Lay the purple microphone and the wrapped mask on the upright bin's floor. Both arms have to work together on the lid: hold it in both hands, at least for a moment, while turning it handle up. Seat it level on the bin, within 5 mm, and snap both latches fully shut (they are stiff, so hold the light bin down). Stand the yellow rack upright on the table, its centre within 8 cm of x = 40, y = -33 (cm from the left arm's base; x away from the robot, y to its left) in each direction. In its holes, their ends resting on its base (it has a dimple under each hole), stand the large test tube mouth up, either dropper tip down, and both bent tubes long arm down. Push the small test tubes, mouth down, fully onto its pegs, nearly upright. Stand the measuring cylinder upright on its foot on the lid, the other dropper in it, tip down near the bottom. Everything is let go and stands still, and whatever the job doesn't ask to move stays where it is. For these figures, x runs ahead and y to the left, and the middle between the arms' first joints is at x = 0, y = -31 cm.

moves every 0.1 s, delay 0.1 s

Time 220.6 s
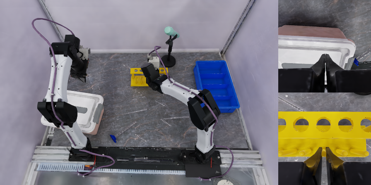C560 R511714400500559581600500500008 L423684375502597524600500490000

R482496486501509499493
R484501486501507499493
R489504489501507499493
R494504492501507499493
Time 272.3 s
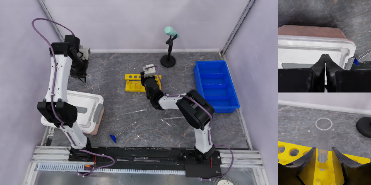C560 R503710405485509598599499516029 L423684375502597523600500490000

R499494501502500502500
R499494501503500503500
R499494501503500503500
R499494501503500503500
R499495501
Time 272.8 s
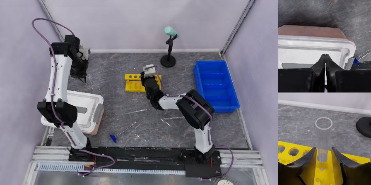C560 R503709405485508598599499516028 L423684375502597523600500490000

R499497500
hold
hold
R501500496
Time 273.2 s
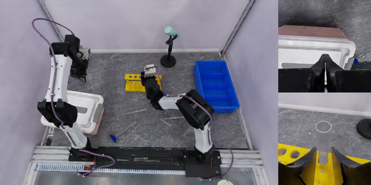C560 R503708406484506599599500516028 L423684375502597523600500490000

R502498492
R503495483
R504488476
R503472473
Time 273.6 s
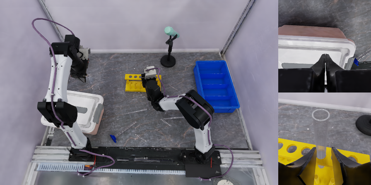C560 R504712403485509598599498516028 L423684375502597523600500490000

R501454473503501503500
R500447478503500503500
R501453479500500501500
R501472478495497496500
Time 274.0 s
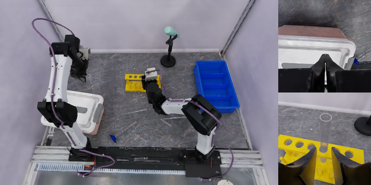C560 R504703397483506598599500517028 L423684375502597523600500490000

R499486476491495493500
R496495472488492491505
R493497468486489490505
R489499462484486489505
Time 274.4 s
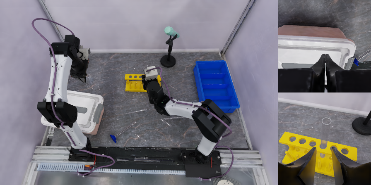C560 R504698391480513597598495520030 L423684375502597523600500490000

R487500457482485488500
R486500453481484487500
R486500452480484487500
R488502450479484487500
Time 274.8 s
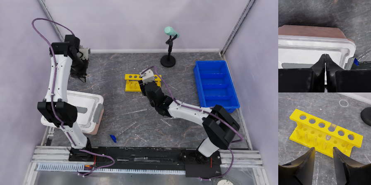C560 R501700380470530590593488535033 L423684375502597523600500490000

R490505449479484487500
R491507448478485486500
R492508447478486486500
R493507448478486486505
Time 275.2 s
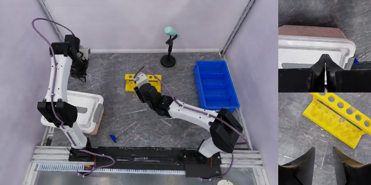C560 R496703368462551578584484551033 L423684375502597523600500490000

R495509448478487486505
R496514447477488485500
R497520445476489483500
R497523445476489482500
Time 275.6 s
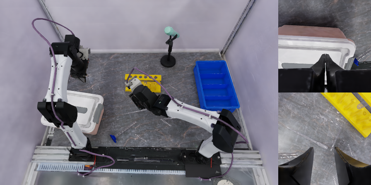C560 R492705355460568562575486565038 L423684375502597523600500490000

R499522446476490481500
R501520447477491481500
R501518448477492482500
R503519448477492481500
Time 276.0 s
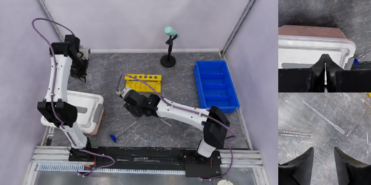C560 R489713342466584542565489575038 L423684375502597523600500490000

R504519449477493481500
R504519450478494480500
R505518451479495480500
R508511462484497484500
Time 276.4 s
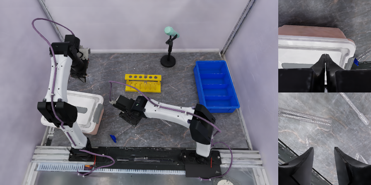C560 R486720330478595522557494582038 L423684375502597523600500490000

R510510467486498486500
R511508473488499487500
R508507476489499488500
R506508479491499490500
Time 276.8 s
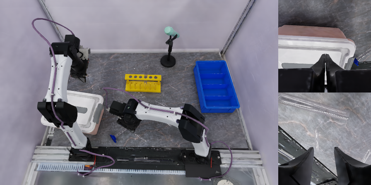C560 R486726323488599510554498584038 L423684375502597523600500490000

R508506483493499492500
R509503486495500494500
R508501489497500496500
R508503489497500496500
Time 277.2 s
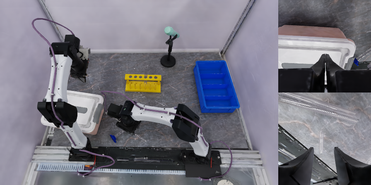C560 R485730320492600505553500585038 L423684375502597523600500490000

R508504490497500495500
R509506490497500495500
R508507490497500496500
R508505491497500496500
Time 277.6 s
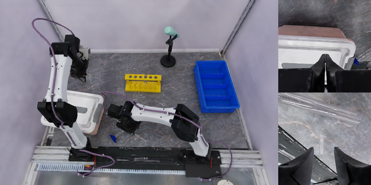C560 R485731320493600505553500585038 L423684375502597523600500490000

R508503491498500496500
R507500491498500496500
R508499492498501496500
R509499491498500495500
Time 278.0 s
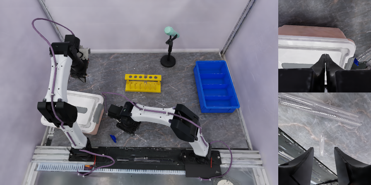C560 R485732320492600504553500585038 L423684375502597523600500490000

R509499491498500495500
R509499492498500495500
R508499493498501496500
R507499496498501497500
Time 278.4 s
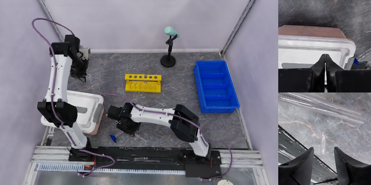C560 R486733318494600504552500585038 L423684375502597523600500490000

R504499499
hold
hold
hold
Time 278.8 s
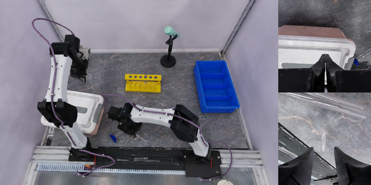C560 R488732317497600502553500585038 L423684375502597523600500490000

R498499502
R498499502
R498499502
R498499502
R498499502
R498499501
R498499501
R498500501
R498500501
R498499501
R498499501
R498499501
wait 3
R499504501
R499508501
R499515501
R500520501500501500500
R502521500
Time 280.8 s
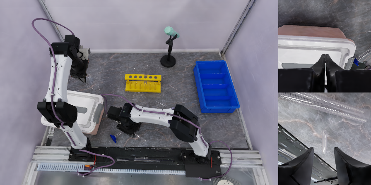C560 R486733318495600503553501585038 L423684375502597523600500490000

R505521499
R505519499
R505517499
R505514499
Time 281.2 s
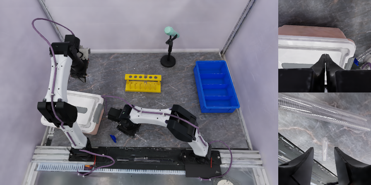C560 R485738318494600503553501585038 L423684375502597523600500490000

R506514498
R507514498
R508514498
R508514498
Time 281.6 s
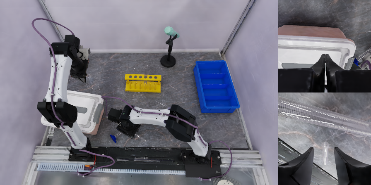C560 R485740318494600503553501585038 L423684375502597523600500490000

R507513498
R507510498
R508509498
R508507498500501497500
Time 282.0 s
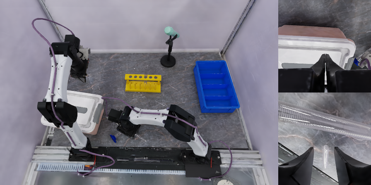C560 R485742318494600503553501585038 L423684375502597523600500490000

R509507498500501497500
R509507498499501497500
R508506498
R505503498
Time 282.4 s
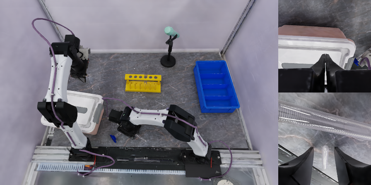C560 R486743318495600502553501585038 L423684375502597523600500490000

R503502499
R503502500
R503502500500501499462
R503502500500501499462
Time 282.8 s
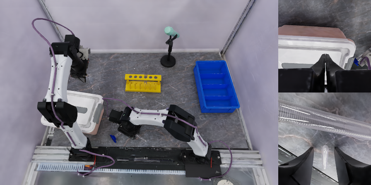C560 R486743318495600503553500585032 L423684375502597523600500490000

R502502499500501499474
R501502498500500500491
R501501498500500500491
R501502499500500500490
R501502499
R501502499
R501502499
R501501499
R501501499
R501502499
R501502499
R502502499
R502497500
R502491499
R501479500
R501466501501500501490
R500454507505500504490
